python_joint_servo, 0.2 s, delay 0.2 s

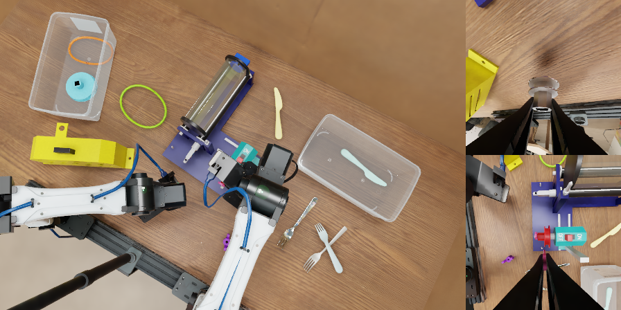R joints 7 97 92 -79 -21 -78, 322 -158 200, 4 35 -94, 99 -10 0, 5. L joints -54 100 71 -71 -1 -29, 157 39 84, -14 19 -97, -44 -89 -11, 24. Camera 271 -180 959, 14 8 -99, 49 -87 0
right.servo_j([0.121, 1.688, 1.600, -1.378, -0.360, -1.355])
right.gripper.move(0.005)
left.servo_j([-0.939, 1.751, 1.245, -1.245, -0.024, -0.507])
left.gripper.move(0.024)

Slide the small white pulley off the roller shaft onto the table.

right.gripper.move(0.000)
left.servo_j([-0.885, 1.948, 1.331, -1.394, 0.156, -0.321])
left.gripper.move(0.021)
